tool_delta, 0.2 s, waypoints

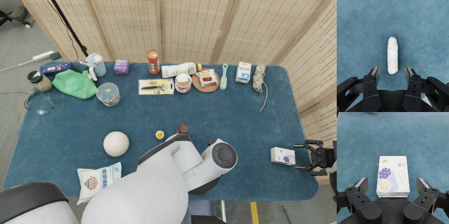R 560 806 127, -71 69 15, 21 1 98, 85. L 151 809 82, 1 100 1, 76 0 -65, 45. Camera 864, 0 92 39, 100 0 0

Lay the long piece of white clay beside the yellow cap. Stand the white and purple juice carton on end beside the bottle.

R493502527501497499500 L504500528500500500501
